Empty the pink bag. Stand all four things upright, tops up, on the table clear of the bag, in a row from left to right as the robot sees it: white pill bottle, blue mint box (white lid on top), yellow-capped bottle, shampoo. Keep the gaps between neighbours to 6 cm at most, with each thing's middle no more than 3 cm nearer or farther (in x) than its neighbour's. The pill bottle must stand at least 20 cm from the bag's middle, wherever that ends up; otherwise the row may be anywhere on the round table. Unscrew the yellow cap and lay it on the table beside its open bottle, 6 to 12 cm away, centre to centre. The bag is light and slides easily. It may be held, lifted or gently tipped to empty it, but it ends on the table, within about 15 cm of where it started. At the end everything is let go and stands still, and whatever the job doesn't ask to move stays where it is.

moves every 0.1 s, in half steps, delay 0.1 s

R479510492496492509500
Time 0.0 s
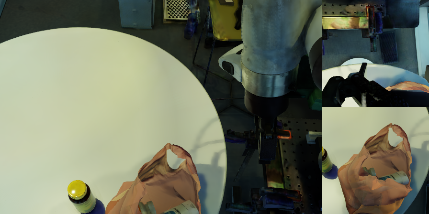C558 R551657323515596478485480403087e654554339

R457520484493484517500
R436530473488476526500
R424538462484472528500
R419542458482468531500
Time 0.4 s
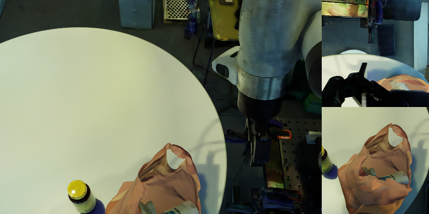C558 R543659321507597476496476403087e650553340

R417542457482468531500
R416542459482466531500
R415542460484466533500
R414542462482466534500
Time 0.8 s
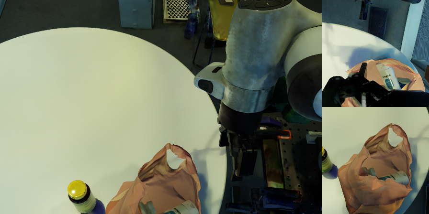C558 R531665316495595468517470406087e641550342

R413540463484468533500
R436530473488476523500
R438524477489480522500
R439518478490480520500
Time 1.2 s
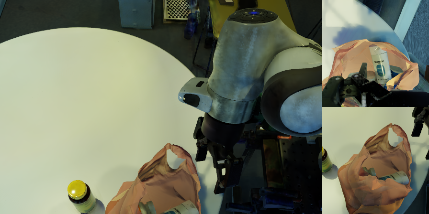C558 R522671311487591461533467412087e630549343

R439516478490480520500
R449514482493484517500
R453512486494488515500
R458510487495490514500
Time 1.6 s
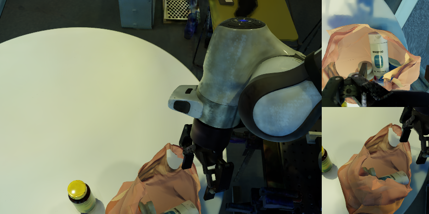C558 R516673309483588456543466416087e623548342

R462508487495490514500
R465506490496490512500
R467506491496492512500
R469506492497492510500
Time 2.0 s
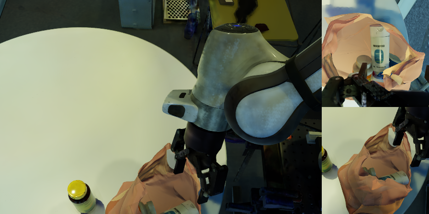C558 R513675307481586453548467419087e618549341

R469506492497494510500
R473504493497494508500
R476502495498496506500
R482500497
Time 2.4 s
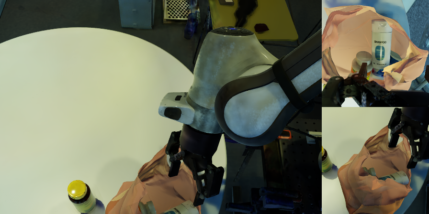C558 R510676306480585452551467421087e616549340

R485498497
R488496496
R488496496
R490496497
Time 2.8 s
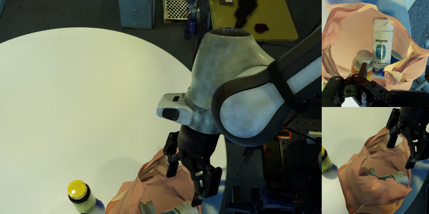C558 R509676306480585452552467421087e615549340

R493498500
R496500499
hold
hold
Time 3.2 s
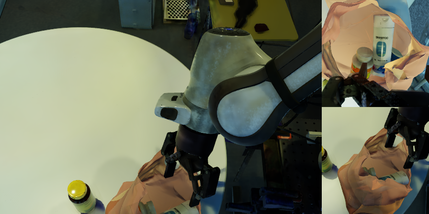C558 R508675306479585451553468421087e614549339

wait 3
R498524496498502503491
R495548489495504506491
R493574485496504509484
R496592485497502508491
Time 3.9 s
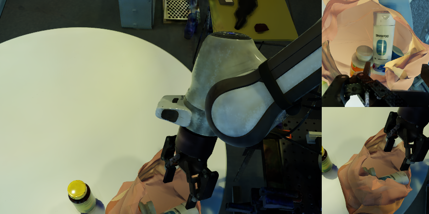C558 R507679304475582449552467421076e610550337

R493594485500502507486
R487590483500502507493
R479576477501502506493
R476568472499500504500
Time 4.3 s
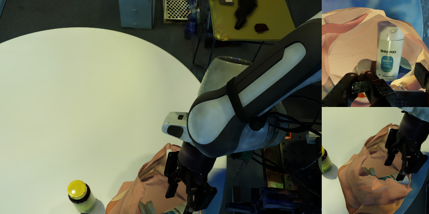C558 R507692302471580448552468421061e600552332

R476558468
R475552467
R482536474
R487520481
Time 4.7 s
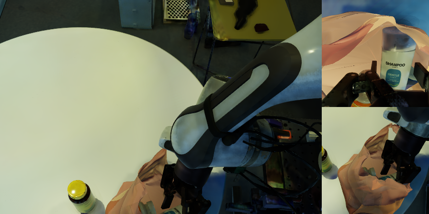C558 R505700299470580448552468421060e592556328

R492508487
R496498492
R499496492
R500494493
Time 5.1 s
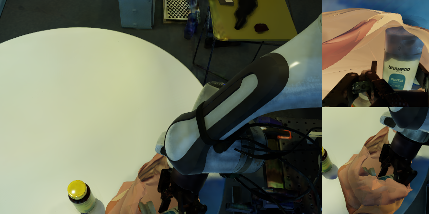C558 R504702298470580449552469421060e589557326

R500496493500500500460
R501498496500500500460
R500498500500500500460
R499498502500502500460
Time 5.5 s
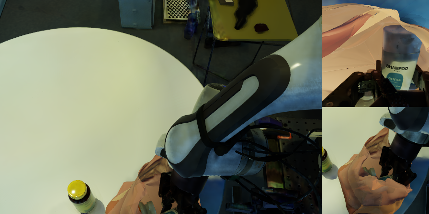C558 R504701297471580448553469421045e589557326

R502486507507496490460
R506474509514488481460
R513460517520484473460
R515448521521484471490
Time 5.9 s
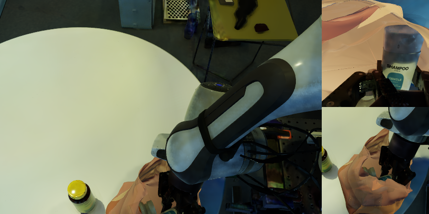C558 R504700298479585452555470422045e591557327

R522440531519488474490
R532438538516490475490
R541440545513490475490
R546440549513490475490
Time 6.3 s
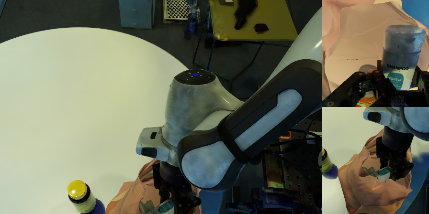C558 R505693303492592461557472423045e596554330

R549442551512492477490
R549442551512492477490
R548442553512492477490
R545442553514492478490
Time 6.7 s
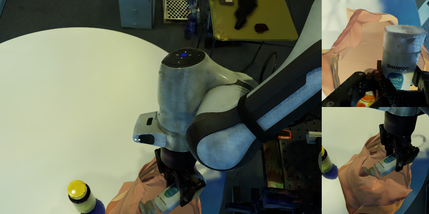C558 R510686310502594466559472424045e602552335

R536456542510496483490
R527470527507498488490
R523484517504500491490
R521494513504500491490
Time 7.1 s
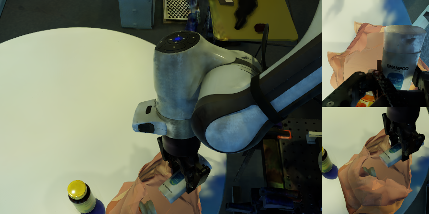C558 R512681314507595469560472425045e605551337

R519496511504500491490
R519496511504502491490
R513494509502502494490
R506494505
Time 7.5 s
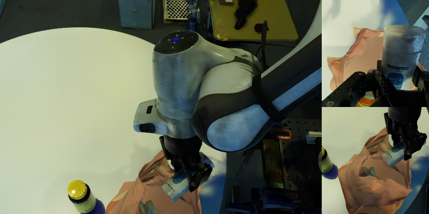C558 R514681315510595471558471424045e606551337

R503494502
R501496498
R501498496
R501500496
